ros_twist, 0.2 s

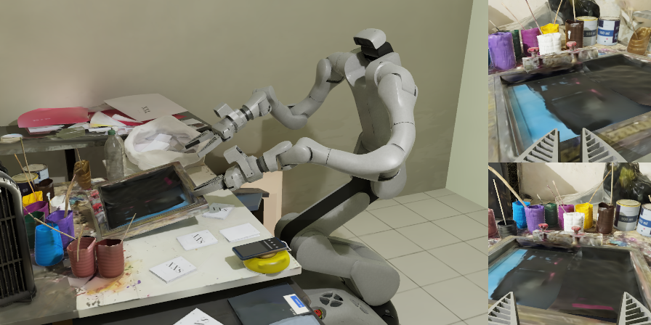R 499 -151 192, 88 16 -44, 18 -98 0, 103. L 548 59 112, 82 -39 -43, -42 -91 1, 20. Base. Camera 972 1638 812, -33 -88 -34, -94 35 0

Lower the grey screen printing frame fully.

right_twist: {linear: {x: 0.000, y: 0.000, z: 0.000}, angular: {x: 0.00, y: 0.00, z: 0.00}}
right_gripper: {position: 0.104}
left_twist: {linear: {x: -0.015, y: 0.001, z: -0.065}, angular: {x: -0.01, y: 0.00, z: -0.01}}
left_gripper: {position: 0.019}
cmd_vel: {linear: {x: 0.000, y: 0.000}, angular: {z: 0.00}}
